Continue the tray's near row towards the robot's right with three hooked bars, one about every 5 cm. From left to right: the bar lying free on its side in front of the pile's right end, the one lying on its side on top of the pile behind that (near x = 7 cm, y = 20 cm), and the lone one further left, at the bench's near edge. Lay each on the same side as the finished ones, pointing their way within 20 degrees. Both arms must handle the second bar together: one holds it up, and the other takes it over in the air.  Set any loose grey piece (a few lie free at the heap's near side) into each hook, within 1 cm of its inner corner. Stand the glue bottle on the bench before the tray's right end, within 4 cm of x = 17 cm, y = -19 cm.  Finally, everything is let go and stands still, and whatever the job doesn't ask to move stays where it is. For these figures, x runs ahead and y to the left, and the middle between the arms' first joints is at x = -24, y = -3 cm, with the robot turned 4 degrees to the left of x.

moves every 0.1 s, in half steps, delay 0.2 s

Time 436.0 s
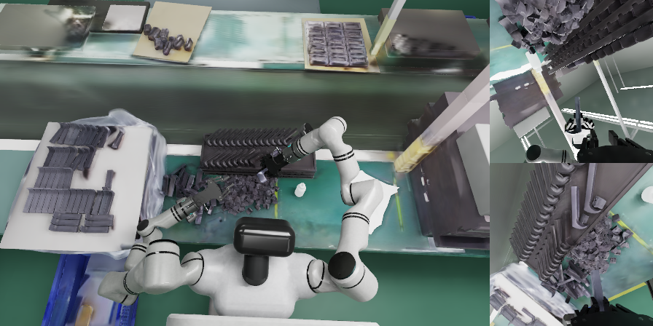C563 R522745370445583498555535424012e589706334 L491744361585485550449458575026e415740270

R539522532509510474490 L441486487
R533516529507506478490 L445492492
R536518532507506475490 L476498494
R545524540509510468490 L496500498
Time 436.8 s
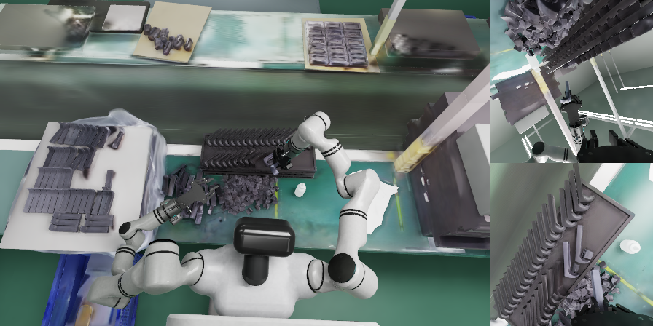C563 R538754383480597513557522421012e583698337 L479742358586485550449458575026e411736268

R547526544511512464490
R547526544511512464490
R547526544511510464490
R543526540511508467490
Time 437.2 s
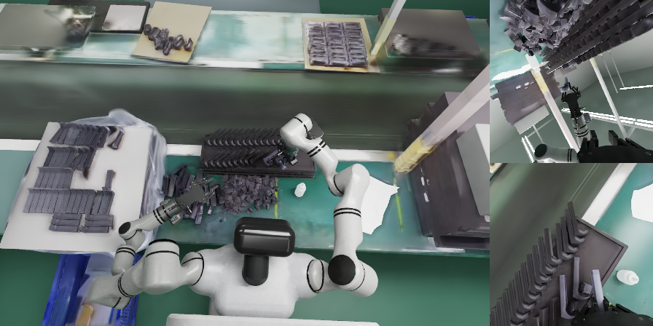C563 R548760392508597521555513418012e576696339 L479742358585485550449458575026e411736268

R524516524507506481490
R517518517504504486490
R520520520505504485490
R517522517504504486490
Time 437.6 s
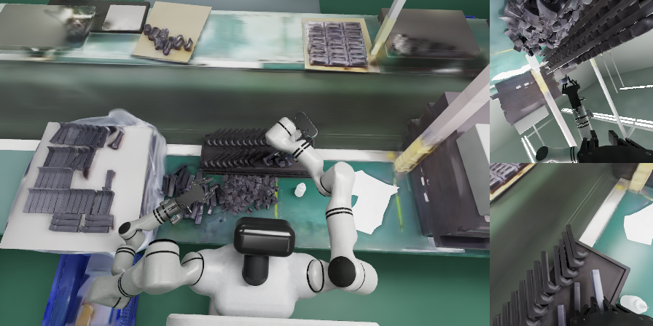C563 R556765399527593526553508415012e567697339 L479742358585485550449458575026e411736268

R511516512502504490490
R507514508502502493490
R501514504
R501516502
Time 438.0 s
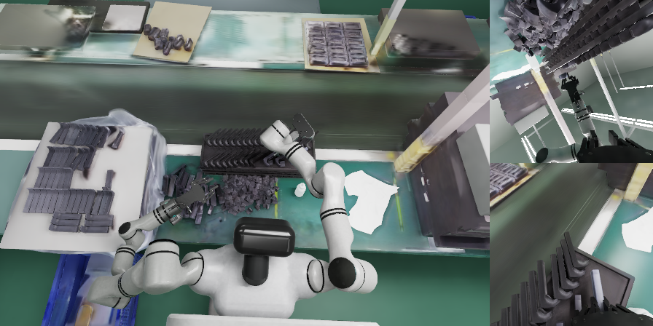C563 R559769402536589527551505414012e562698339 L479742358585485550449458575026e411736268

R504516502
R504514502
R504514502500502497490
R504512502
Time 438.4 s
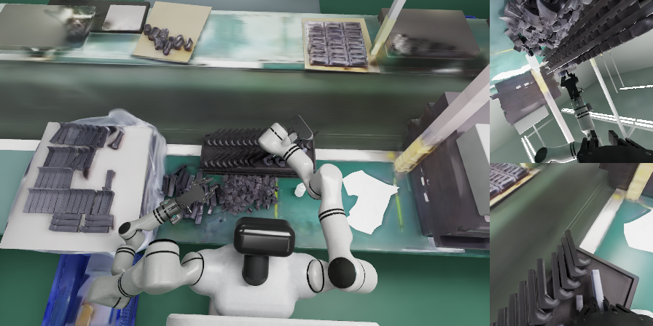C563 R559772402537589527551505414012e561700338 L479742358585485550449458575026e411736268

R501504502
hold
hold
hold
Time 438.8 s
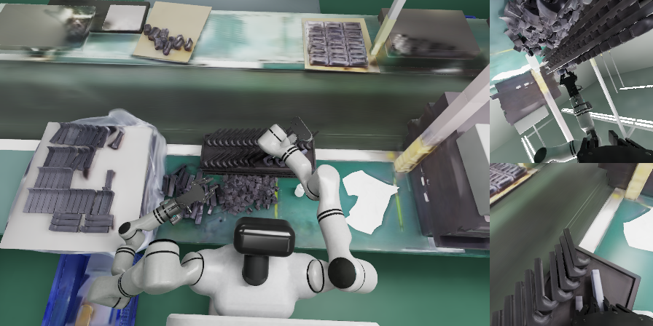C563 R560774402538589527550505414012e559701338 L479742358585485550449458575026e411736268

R498504501
R497510503
R496510501
R496508501
R498510501
R500510500
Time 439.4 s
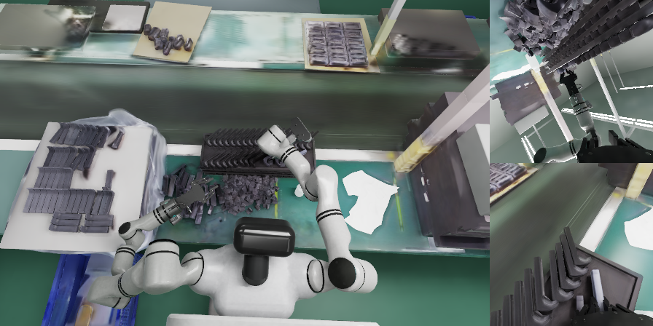C563 R560776402538589527550505414012e558701338 L479742358585485550449458575026e411736268

R500510500
R502510499
R502510499
R500510500
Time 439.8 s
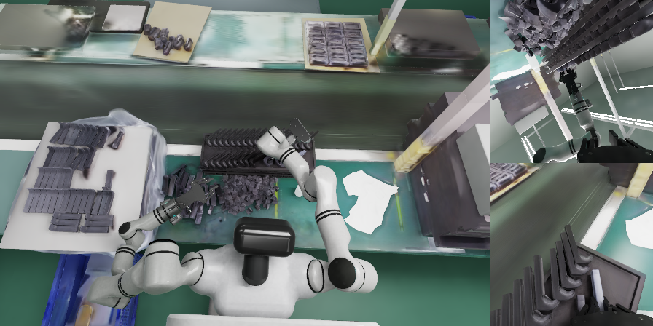C563 R559777403538588527550505414012e557702337 L479742358585485550449458575026e411736268

R500510500
R500500500
hold
hold
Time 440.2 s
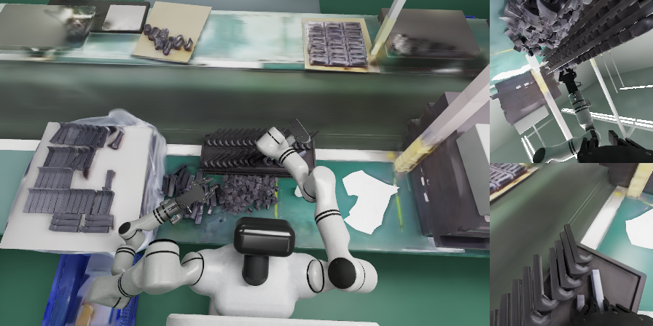C563 R559778403538588527551505414012e557702337 L479742358585485550449458575026e411736268

hold
R500502500500500500514
R500502500500500500507
hold
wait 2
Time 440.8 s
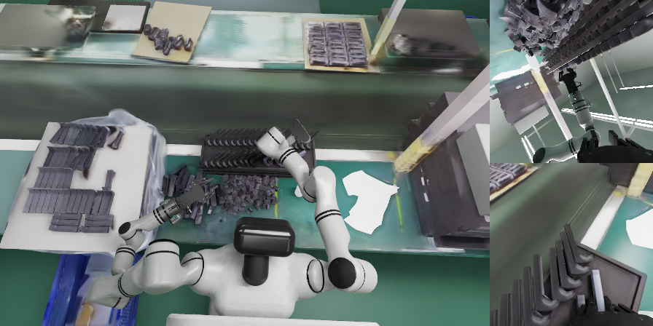C563 R559778403538588527551505414019e557702337 L479742358585485550449458575026e411736268

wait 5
R497474497
R493450495500498500500
R486446491497488500519
R480454480496480501519
R474474470491474502513
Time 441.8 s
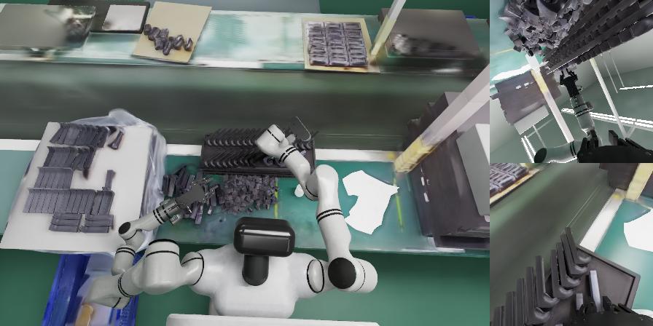C563 R558773402538588527553504415021e559700338 L479742358585485550449458575026e411736268

R475488466489468502500
R470498462487464501500
R471500464489466502500
R468500464489466502500
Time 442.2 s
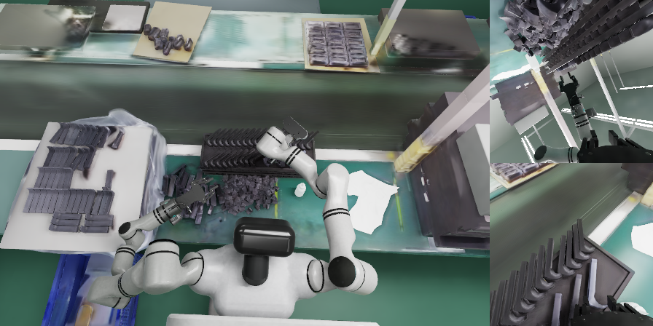C563 R552768395531591529570499428036e566700339 L479742358585485550449458575026e411736268

R470500462489466502500
R467504462489464502500
R467506462489464502500
R467508462489466502500
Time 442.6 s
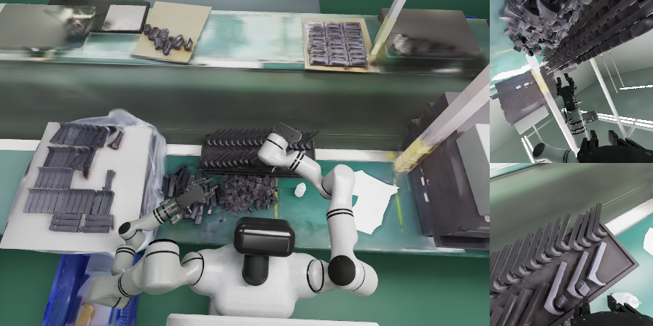C563 R545769388522593528586494449036e570701339 L479742358585485550449458575026e411736268

R466508464489466502500
R466512464489464499500e497516497
R464514462487464501500e495518497
R462516459489464502500
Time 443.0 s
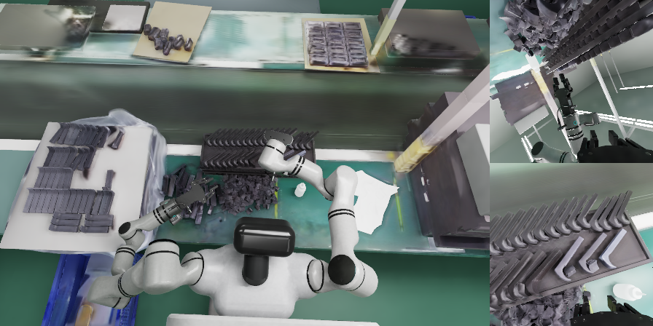C563 R538771380515596525596492474036e572702338 L479742358585485550449458575026e411736268

R463516461489464502500
R463520461489464502500
R462522462489466502500
R460524460487464501500
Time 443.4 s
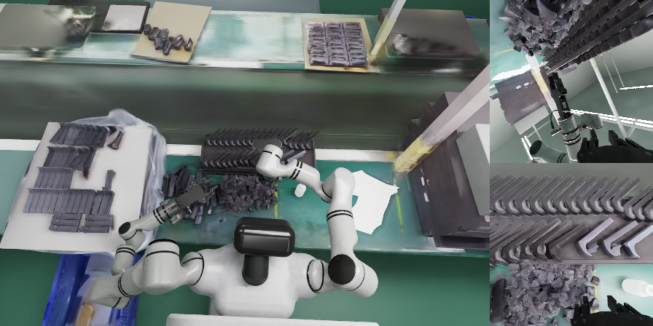C563 R531774373508598519600491501036e571705338 L479742358585485550449458575026e411736268

R460524460487464501500
R459526462489466502500
R459528462489464502500
R460530460489464502500
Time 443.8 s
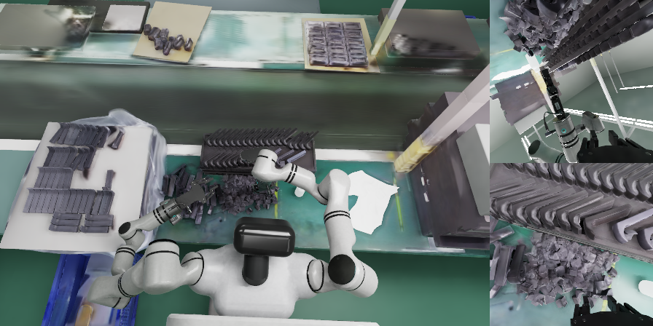C563 R523779365504599512596493528036e568707337 L479742358585485550449458575026e411736268

R460530460489466502500
R475518477493480501500
R480520483494486500500
R481526485494482500500
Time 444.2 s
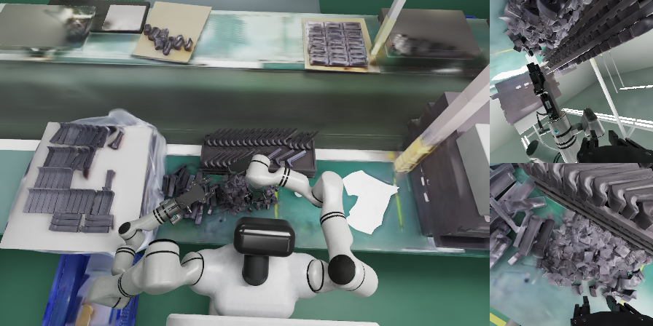C563 R516785357500600505586497550036e564710336 L479742358585485550449458575026e411736268

R480526480494482500500
R487516488497490500500
R492514494
R496518498498498501500
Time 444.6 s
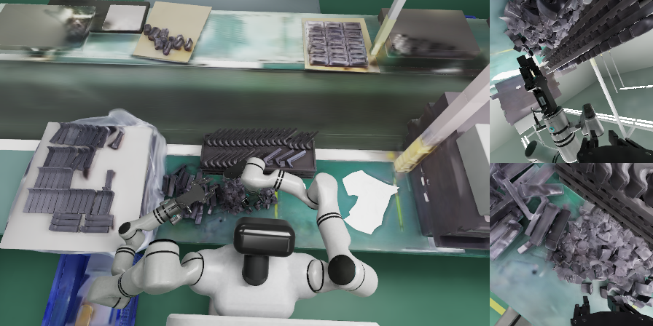C563 R512789354501600501580499560036e561712335 L479742358585485550449458575026e411736268

R499518498
R499516498
R499514498500498500500
R499514498
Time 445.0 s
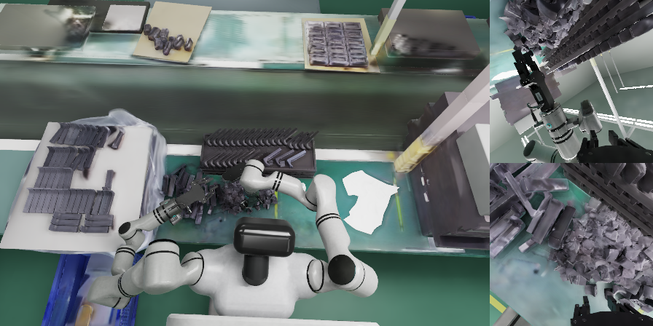C563 R511793353500600500579500561036e560713335 L479742358585485550449458575026e411736268

R499514498500498500500e500494503
R499510498e501490504
hold
R501498504
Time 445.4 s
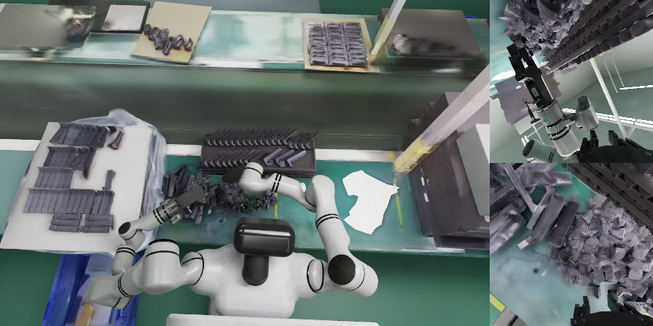C563 R511796352500600499578500562036e560714334 L479742358585485550449458575026e411736268

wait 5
R498506501
R498512501500498500500
R500516500
R502516499500496500500
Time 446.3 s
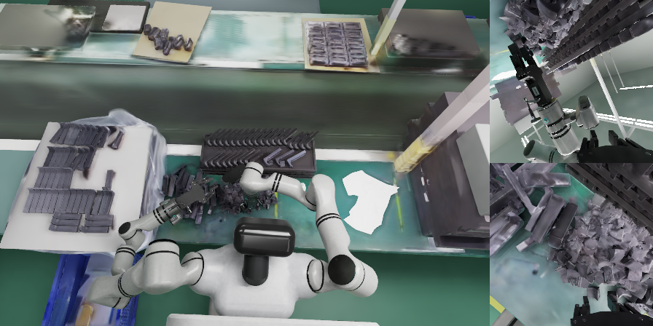C563 R511796353500600500578500562036e560713335 L479742358585485550449458575026e411736268

R502516499
R499516498
R499514498500498500500
R502514499e500492503
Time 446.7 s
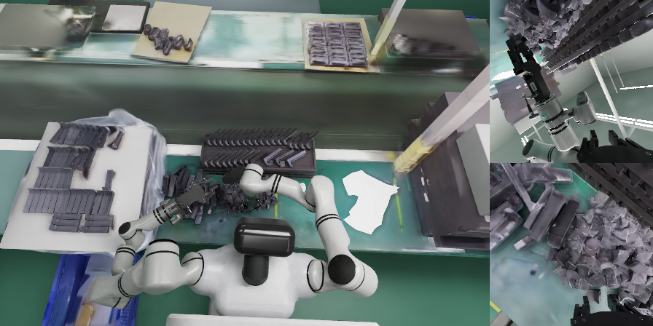C563 R511799353500600500577500563036e560714334 L479742358585485550449458575026e411736268

R502516499500496500500e500492503
R500512503
R500514503
R500516500497496500500
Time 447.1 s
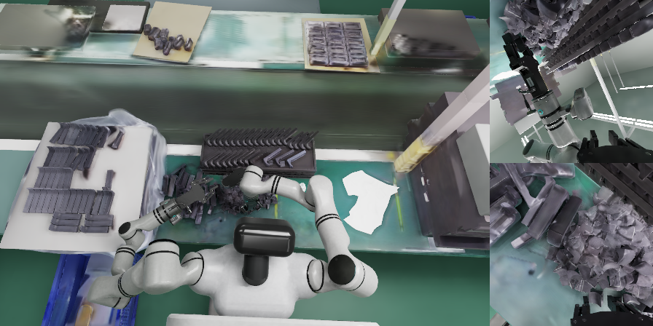C563 R511802353500600500576500565036e560714334 L479742358585485550449458575026e411736268

R502516499
R500512497
R497510497
R499510498
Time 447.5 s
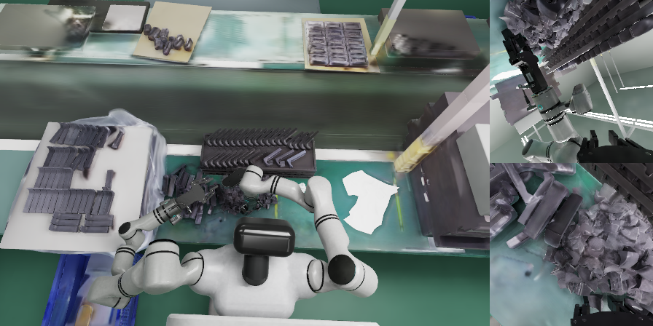C563 R511805354500600499575500566036e559715334 L479742358585485550449458575026e411736268

R500510497e500492503
R502510499e501490504
R500500500
hold
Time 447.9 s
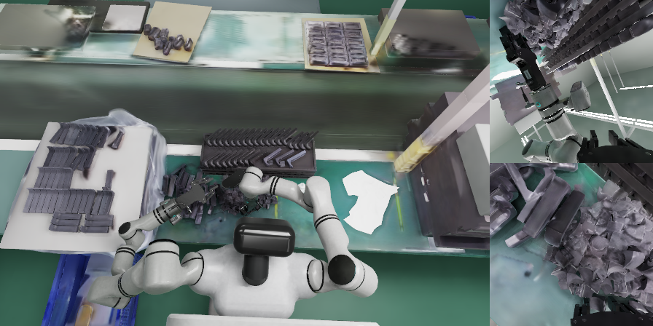C563 R511806354500600499575501566036e559714334 L479742358585485550449458575026e411736268

hold
hold
R500502500500500500463
R500502500500500500463
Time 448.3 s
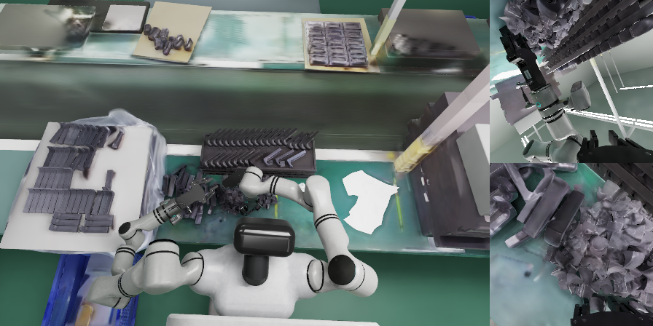C563 R511806354500600499575501566036e559714334 L479742358585485550449458575026e411736268

R500500500500500500476
R500500500500500500476
R500500500500500500476
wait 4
R500472500
R503444500
R517426517501504502490
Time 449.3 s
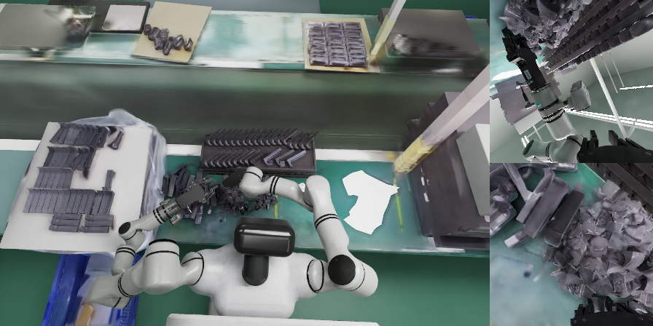C563 R511806353500600499575501566025e559713335 L479742358585485550449458575026e411736268

R533422529503508500490
R558430548506512500490
R571438557505514503490
R573450556504516502490
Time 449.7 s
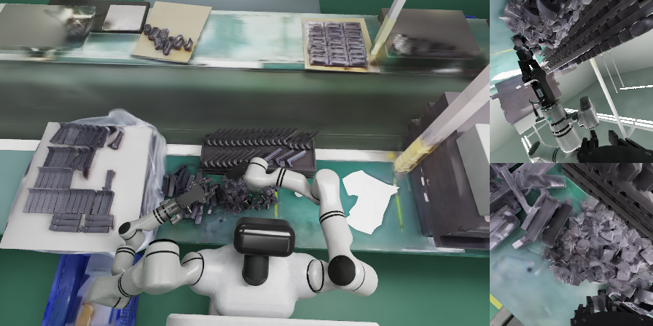C563 R515792357499600500577501563025e565706337 L479742358585485550449458575026e411736268

R561460545504514502490
R553464539504512502490
R535478525503508500490
R534478526504508502490
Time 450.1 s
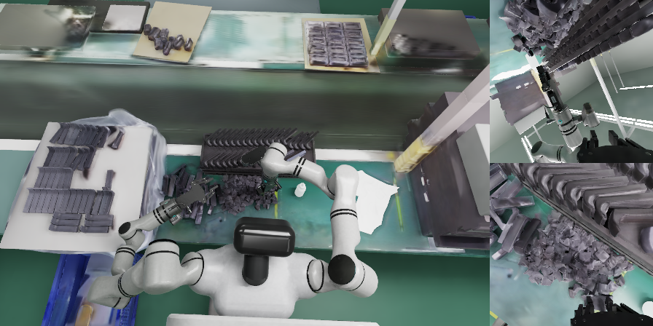C563 R528782367498600503583500556025e575701338 L479742358585485550449458575026e411736268

R543474534503512503490
R558468545504514502490
R536480527503510500490
R536480527503510500490
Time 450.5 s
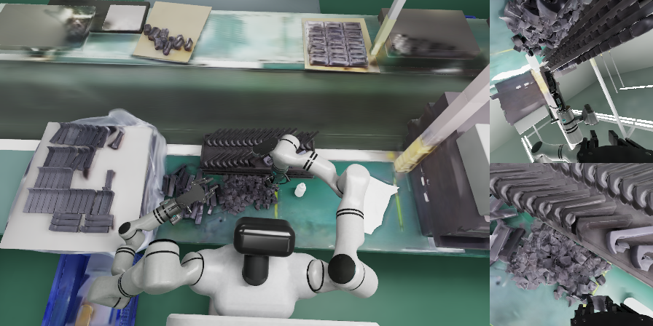C563 R536777373497600506587500550025e581698338 L479742358585485550449458575026e411736268

R544476536503512503490
R559472547505516503490e526494493
R536484527504510502490e515500495
R539490527503512500490
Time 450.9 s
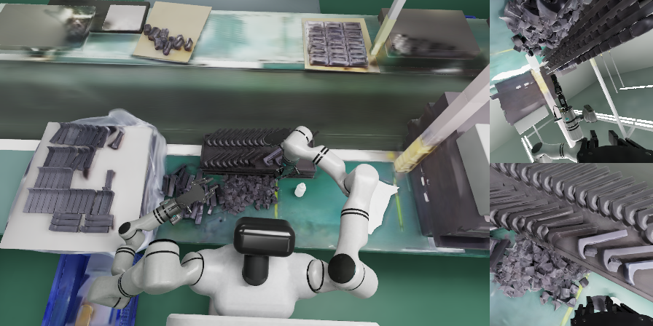C563 R545773380496600509590500543025e585695337 L479742358585485550449458575026e411736268

R548488537504514502490
R556484546505518503490
R536490529504512502490
R528500526504510502490
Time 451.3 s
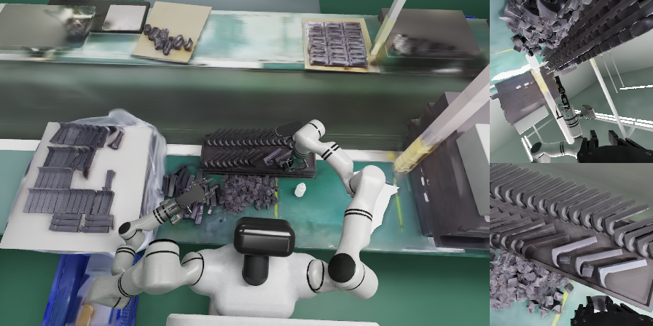C563 R554770387496599511594500534025e589695336 L479742358585485550449458575026e411736268

R526508527504512502490
R531510526503514500490
R524508522503510500490
R516506515501506502490
